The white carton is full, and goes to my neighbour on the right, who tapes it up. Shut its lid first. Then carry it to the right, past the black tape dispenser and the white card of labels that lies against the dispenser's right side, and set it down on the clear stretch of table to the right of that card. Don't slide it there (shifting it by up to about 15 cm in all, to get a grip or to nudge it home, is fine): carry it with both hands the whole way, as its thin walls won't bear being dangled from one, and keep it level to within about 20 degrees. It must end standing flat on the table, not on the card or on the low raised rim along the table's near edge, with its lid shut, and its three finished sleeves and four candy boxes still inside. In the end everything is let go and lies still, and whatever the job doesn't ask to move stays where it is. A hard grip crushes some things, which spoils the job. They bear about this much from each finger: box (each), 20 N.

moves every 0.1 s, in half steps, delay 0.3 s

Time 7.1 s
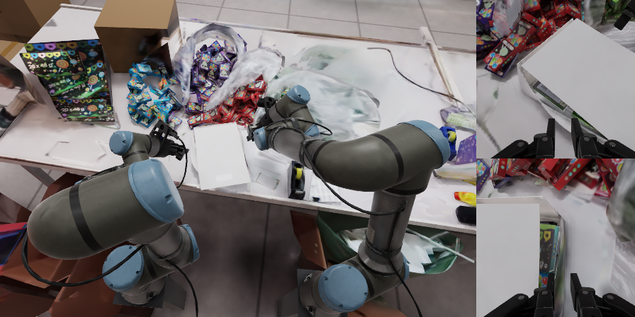C558 R524738422452587507585544529021 L457731408545578543582483445021

L491500551455436480500
L492500547460444484500
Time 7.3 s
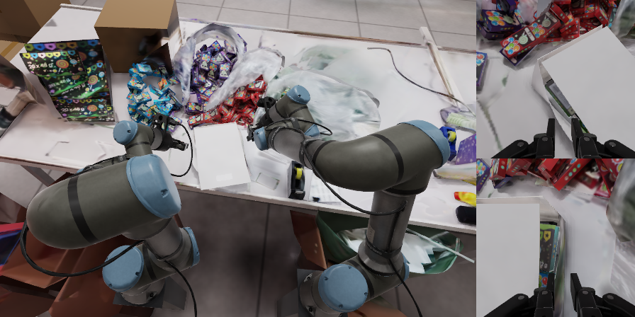C558 R524738422452587507585544529021 L456731412542581541589473462021

L495500532471460488500
L497500523481474492500
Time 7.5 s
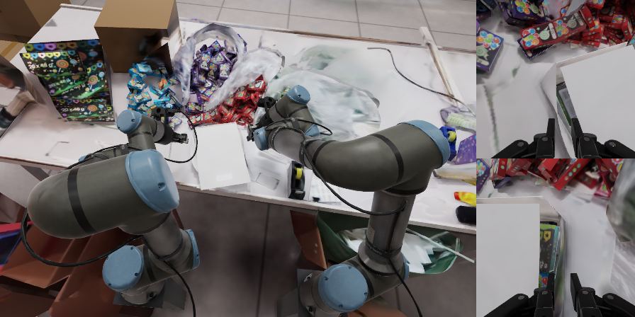C558 R524738422452587507585544529021 L455731417538585536592462492021

L498500509490488497500
L498500506496496499500
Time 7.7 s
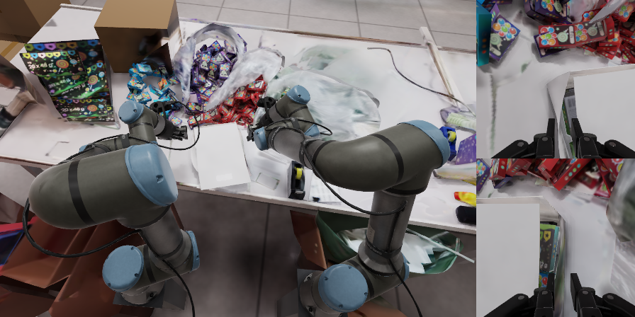C558 R524738422452587507585544529021 L455731420537587533591459504021

hold
hold
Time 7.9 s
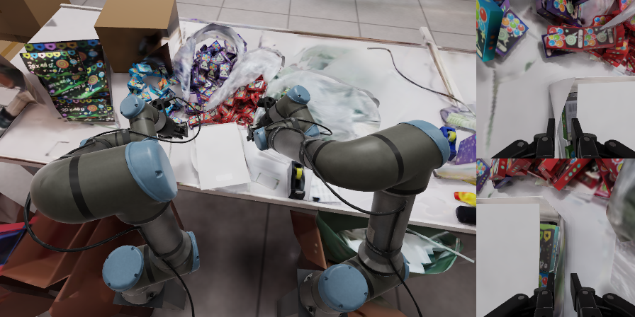C558 R524738422452587507585544529021 L455731421537587532590458510021

hold
hold
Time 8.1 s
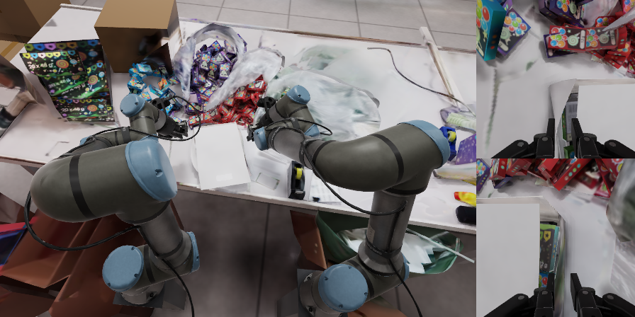C558 R524738422452587507585544529021 L455731421537587531590458511021

R494506501 L503508502
R492514501 L506514505
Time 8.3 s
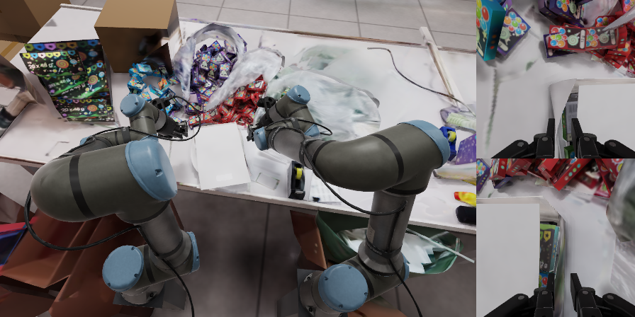C558 R524738422452587507585544529021 L455731421537587531590458511021

R483526502 L513528510
R478536503 L516538512500502500500
R476540502 L517542514
R479536501 L517538511
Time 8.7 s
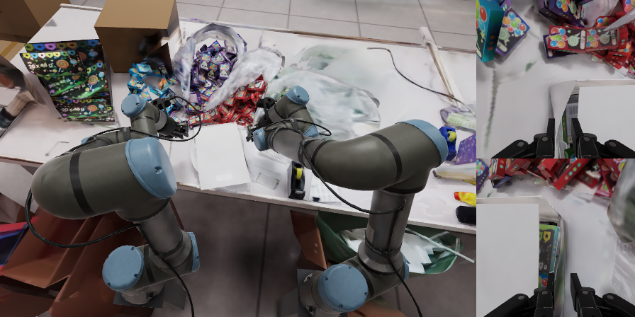C558 R522741423452587507585544529021 L456734423537587532590458510021

R482532501 L515532509
R484530501 L513532510
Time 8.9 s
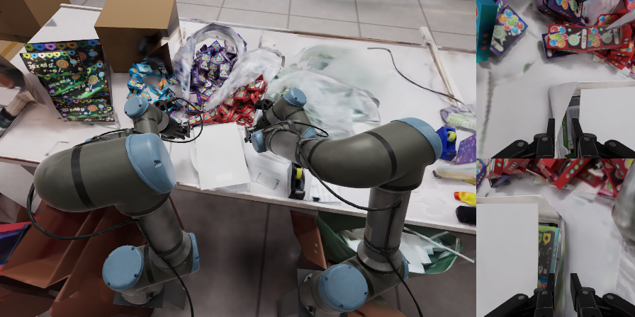C558 R520744423452587507585544529021 L457738424537587531590458510021

R486528502 L513532510
R487526500 L513532510
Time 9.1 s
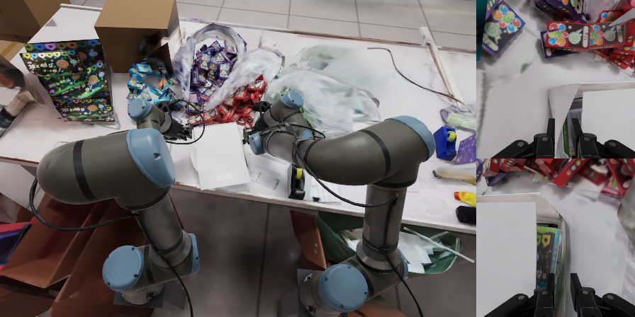C558 R519746423452587507585544529021 L458740425537587531590458510021

R490520500 L509524507
R492514501 L506518505
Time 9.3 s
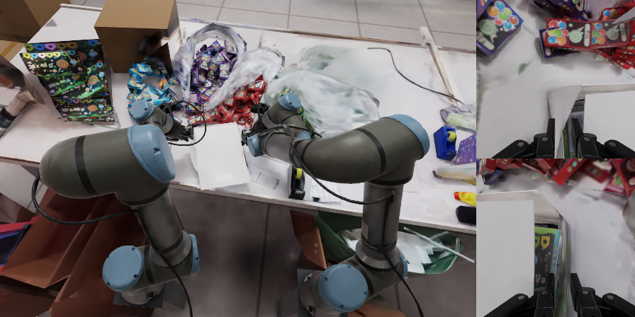C558 R518749423452587507585544529021 L459743425538587531590458510021

R496506499 L503508502
R497504500 L502504501
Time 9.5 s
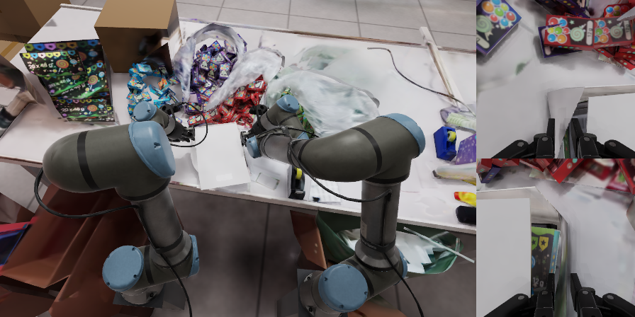C558 R516751423452587507585544529021 L461746426538587531590458510021

R498500499500502500478 L500500500500500500478
R498500499500502500478 L500500500500500500478
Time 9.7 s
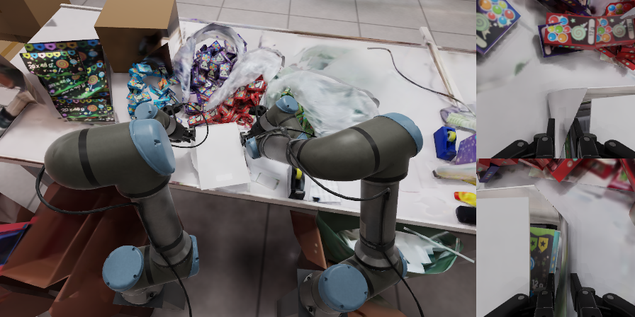C558 R516752423452587507585544529021 L461746427538587531590458510021

R498500499500500500479 L500500500500500500480
R501500498500500500489 L499500502500500500488
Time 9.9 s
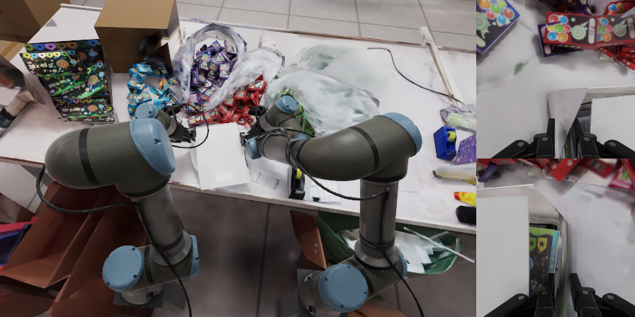C558 R516752423452587507585544529015 L461746427538587531590458510016

R501500498500500500489 L499500502500500500488
R501500498500500500489 L500500500500500500488
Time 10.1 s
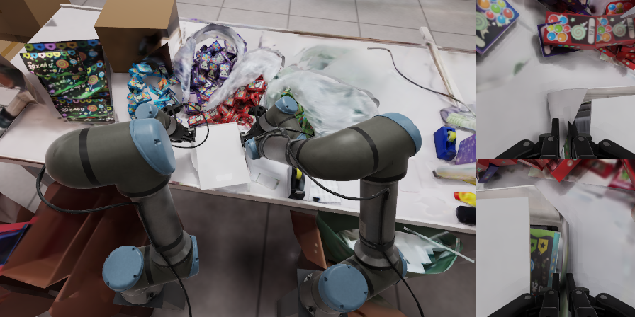C558 R516752423452587507585544529010 L461746427538587531590458510012

hold
hold
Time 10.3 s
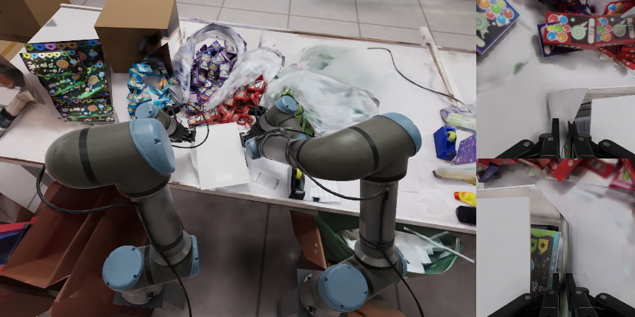C558 R516752423452587507585544529010 L461746427538587531590458510012

hold
hold
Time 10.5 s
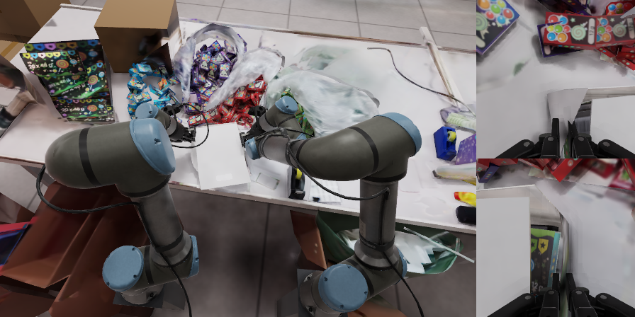C558 R516752423452587507585544529010 L461746427538587531590458510012

hold
hold
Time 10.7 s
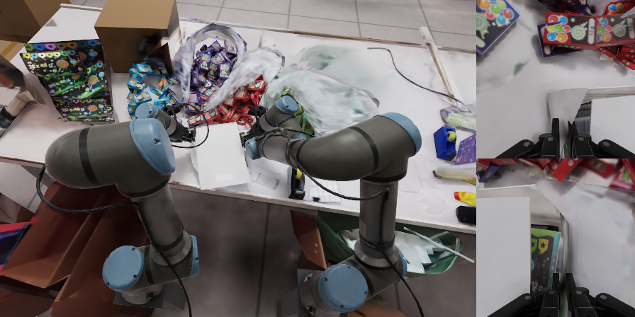C558 R516752423452587507585544529010 L461746427538587531590458510012

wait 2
R501492498 L500494500
R503486500 L500488500
R502468501 L500470500
R503454502 L500454503
R505438497 L502438497
R507432491 L505432491
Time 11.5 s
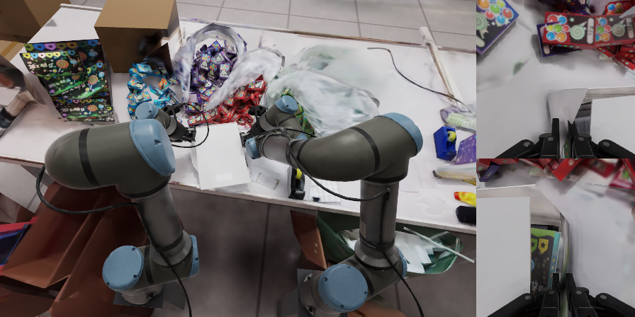C558 R516749423452588506585544529010 L461744426538587531590458510012

R509428472 L508428471
R512428456 L510430455
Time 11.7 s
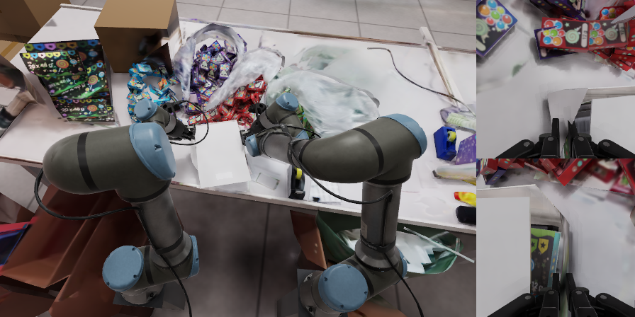C558 R516745423452588506585544529010 L461740426538587531590458510012

R514436437 L511438437
R513444434 L510444435
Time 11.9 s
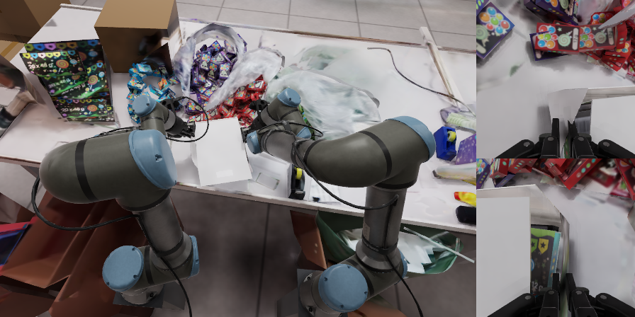C558 R517737420452587507585544529010 L462732424538587531590458510012

R509460446 L508460448
R505472464 L505472464
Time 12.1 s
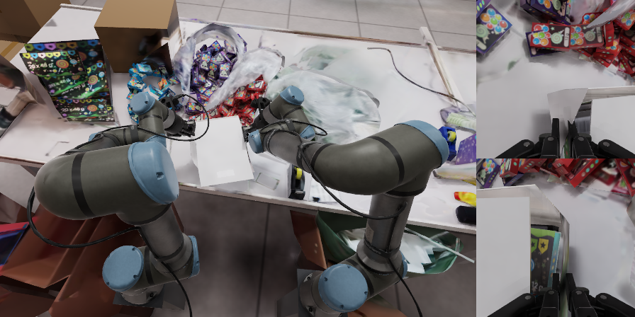C558 R518733416452587507585544529010 L463728420538587531590458510012

R504488482 L501490483
R502494491 L499496492
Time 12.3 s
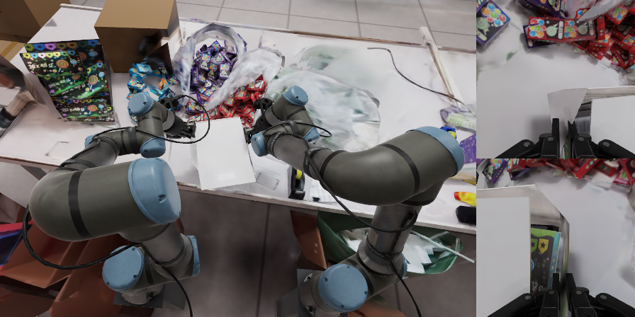C558 R519728410452587507585544529010 L464723413538587531590458510012

hold
hold
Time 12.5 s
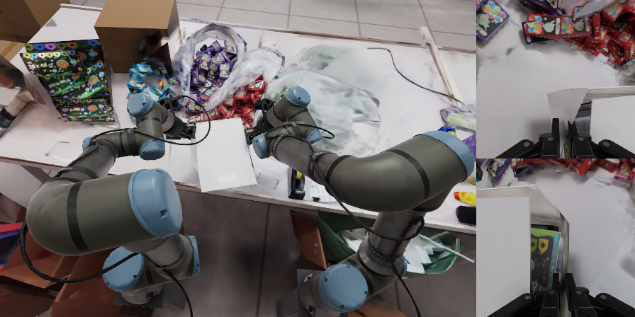C558 R520727409452587507585544529010 L465722412538587531590458510012

hold
R512498494500502500490 L510498497500502500490
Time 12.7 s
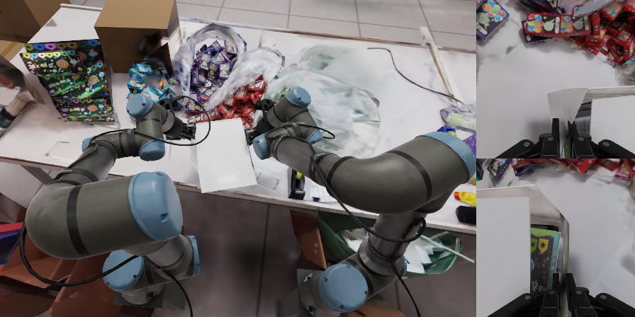C558 R520727408452587507585544529010 L466722412538587531590458509012

R523496490 L522498494
R553492478500508500490 L553494491500506500490
R573490471502510501490 L574492487500508500490
R607486454502514501490 L609488481502514501490
R625484448502514501490 L625486476500516500490
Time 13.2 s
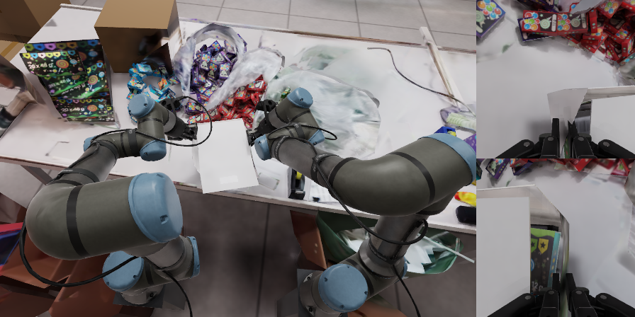C558 R523727407452588507585544528010 L468722411538587530590458508012

R642482441500516500490 L645484474500516500490
R644484442500518500490 L648484473500516500490
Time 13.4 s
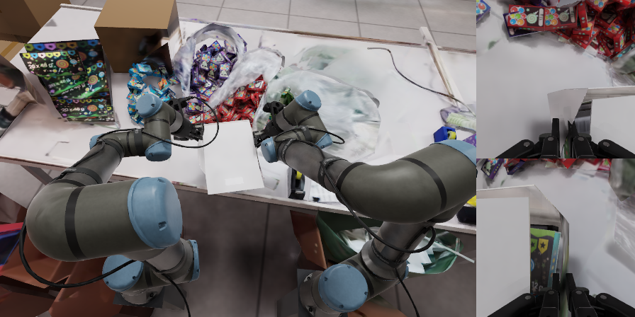C558 R535726402452587510586544524010 L480721409540587529591458504012

R647488445500516500490 L652488474502514501490
R646488449500516500490 L651490478502514501490
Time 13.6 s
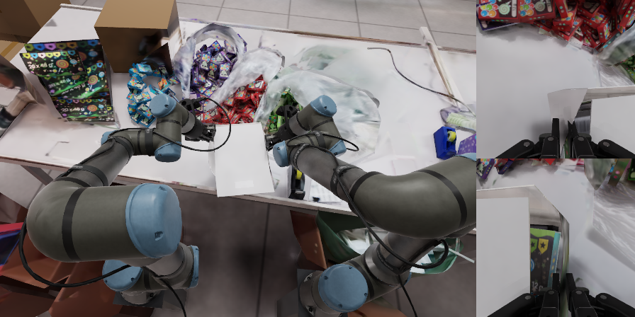C558 R544725398453587512587545520010 L490719407541587527591458500012

R648492456500512500490 L653494483500512500490
R649494462500512500490 L654496485500512500490
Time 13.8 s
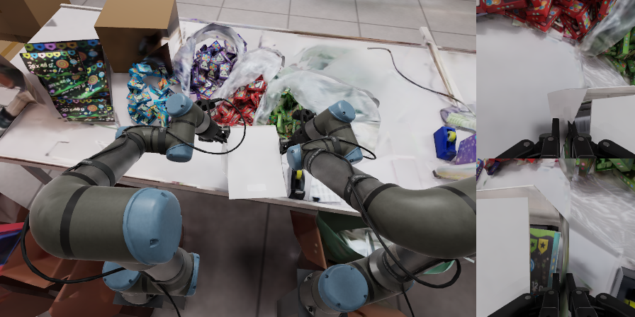C558 R557724393454587514588544515010 L504718404542587525591458495012

R650500467500510500490 L652500487500510500490
R649500472500510500490 L651502488500508500490
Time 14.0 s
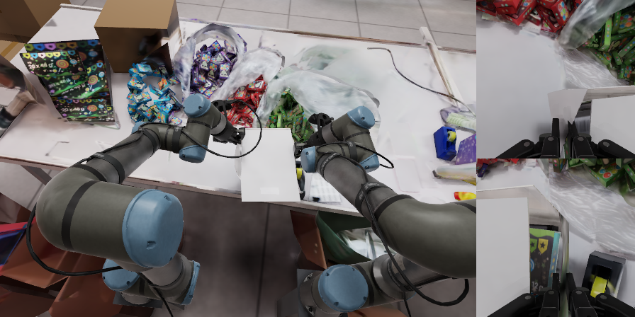C558 R571723389454587516589544511010 L518717403543587523590458492012

R650500477500508500490 L651502491500506500490
R650502480 L651502491500506500490
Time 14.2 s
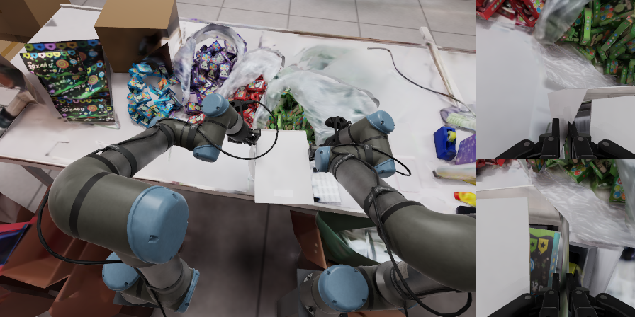C558 R588723385455587518589545508010 L535717401544587521590458488012

R649502484500504500490 L650502493
R648502489 L647502493
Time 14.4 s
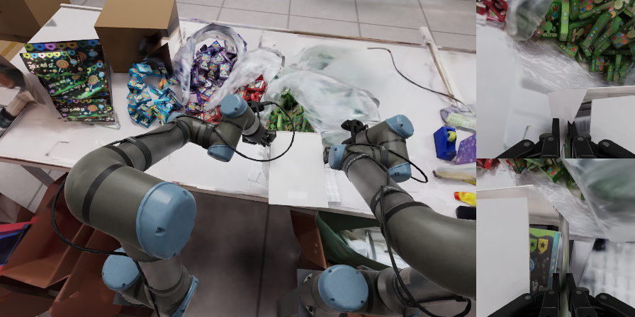C558 R601723383455587519589545506010 L549718400544587520590458486012

R649502492 L647502493
R650502493 L647502493
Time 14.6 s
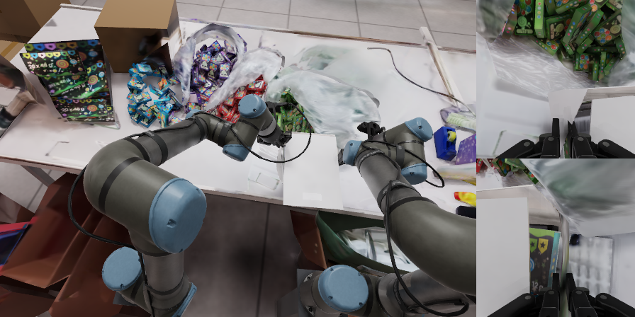C558 R611723382455587519589545506010 L559718400545587520589458485012

R650506493 L647506493
R649508494 L646510495
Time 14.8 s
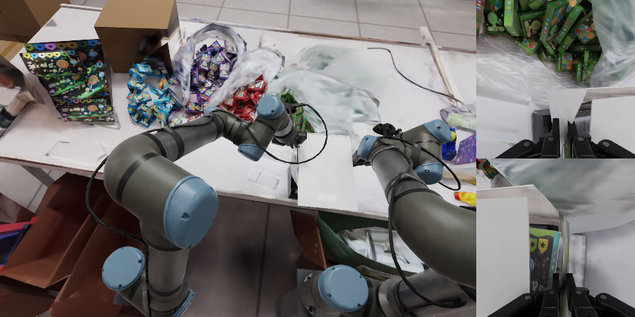C558 R624723381455587519589545505010 L573718399545587520589458485012

R646518495 L643520495
R645524496 L642524497
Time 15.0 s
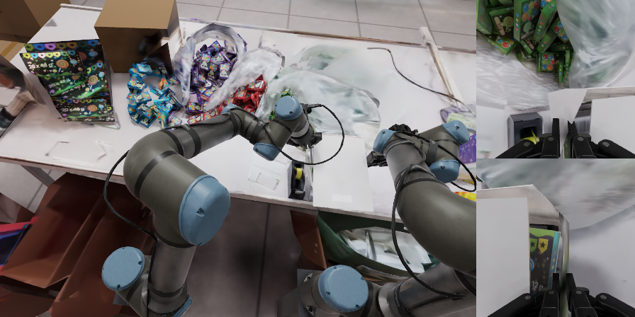C558 R638723381455587519589545505010 L586718398545587520589458485012

R642536497 L639538497
R644542498 L639544497
